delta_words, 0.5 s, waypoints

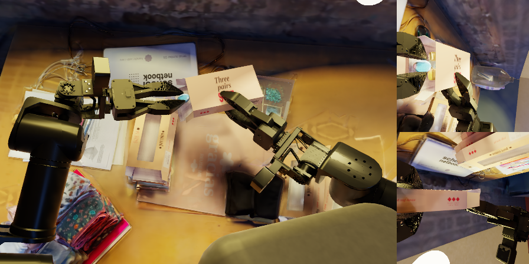R 63 672 309, -75 8 66, -2 -100 9, 34. L -46 668 310, 93 32 19, 23 -8 -97, 19. Camera 869, 0 95 31, 100 0 0

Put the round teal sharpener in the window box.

R right 0 close 3 L right 41 down 9 away 7 tipright 5 open 13
